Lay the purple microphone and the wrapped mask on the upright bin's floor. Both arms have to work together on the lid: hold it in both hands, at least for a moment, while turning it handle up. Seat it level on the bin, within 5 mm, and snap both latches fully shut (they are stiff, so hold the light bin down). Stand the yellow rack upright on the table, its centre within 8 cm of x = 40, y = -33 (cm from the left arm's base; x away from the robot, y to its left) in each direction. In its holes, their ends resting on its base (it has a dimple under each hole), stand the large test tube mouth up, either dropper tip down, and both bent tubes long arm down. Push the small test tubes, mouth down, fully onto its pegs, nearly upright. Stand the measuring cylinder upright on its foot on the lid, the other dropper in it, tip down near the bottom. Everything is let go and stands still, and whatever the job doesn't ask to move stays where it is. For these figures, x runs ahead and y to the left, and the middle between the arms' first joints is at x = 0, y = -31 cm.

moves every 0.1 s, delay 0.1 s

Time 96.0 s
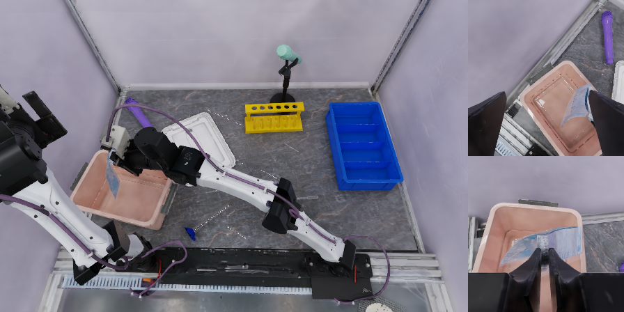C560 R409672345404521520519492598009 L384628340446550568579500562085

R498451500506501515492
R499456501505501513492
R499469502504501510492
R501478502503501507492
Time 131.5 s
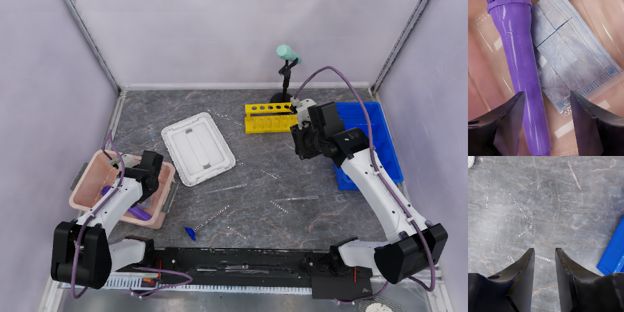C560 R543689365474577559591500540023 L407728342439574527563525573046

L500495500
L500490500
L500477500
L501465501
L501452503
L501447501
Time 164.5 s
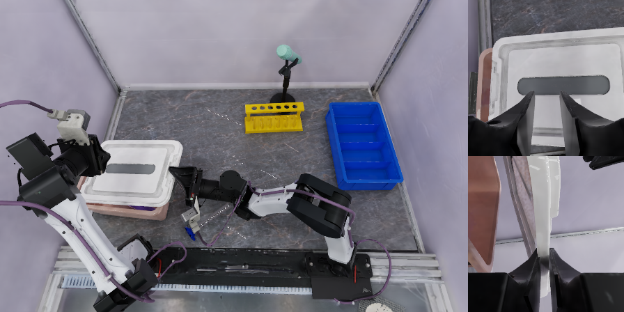C560 R445686343401487511513401499009 L409660346510553584599500488025

R499495501
R499494501
R499494500
R500495500
R500497499
hold
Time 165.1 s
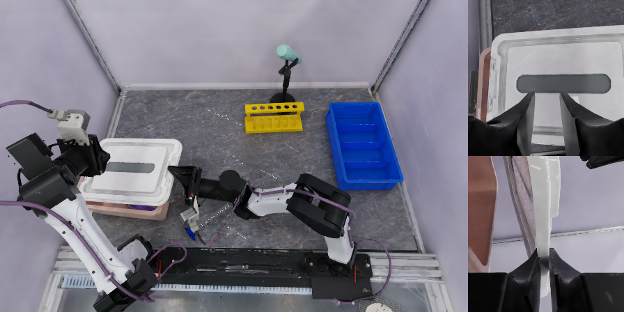C560 R445685343402486511514401498009 L409660346509553584599500489025

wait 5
R497502500 L499502501498500500500
R494503501500500501492 L497504501496500499500
R485508502499499502492 L495510502492499499500
R478512502499499503492 L492515503487498498500
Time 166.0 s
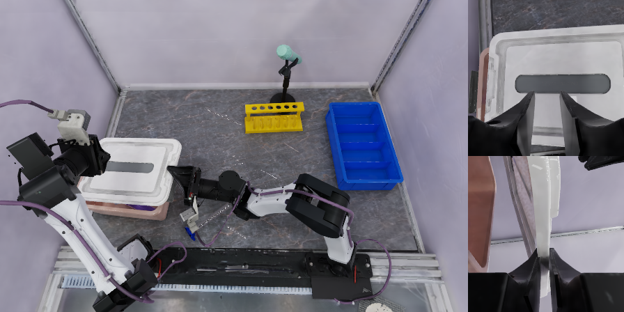C560 R444684343402485511515401497009 L409660346509554584599501489025

R473516503498498504492 L490519504483498497500
R473517502498498504492 L489520503480497498500
R477514502497498504492 L489519501480496499500
R482511502497498503492 L490518498480497500500
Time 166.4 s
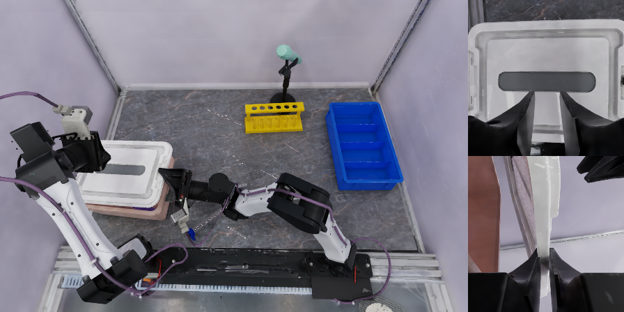C560 R435690344402483510517401497009 L406667349511567574599495490025

R489509502497498501492 L490518497479497500485
R494510501 L489517496479497501485
R497510501498499499492 L490518497479498502485
R498512500498499498492 L490519497478499502495
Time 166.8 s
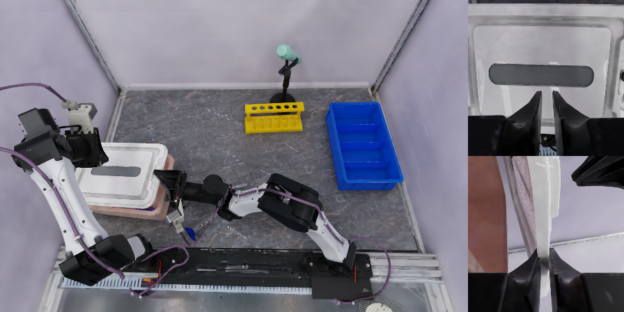C560 R432693345402482509518402498009 L403674350511580558599493492009

R498510500498499498492 L490518496478499503493
R499506500 L489517496478500503500
R501505499 L489517495477500504500
R502506499 L489517495477501504500
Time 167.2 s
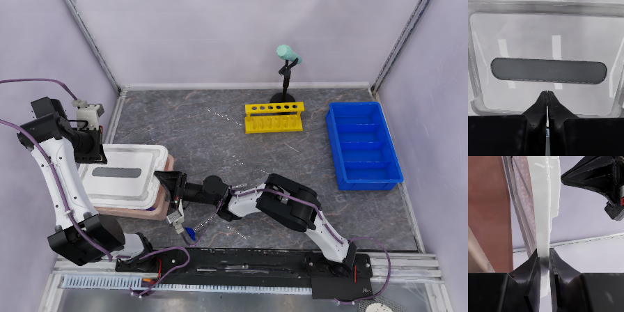C560 R432695345402483509517402498009 L400681352509591540600493493000

R504506499 L489516495477502505500
R507507499 L489517494477502506500
R508509499 L489516494477503506500
R510512498 L489515494478504506500
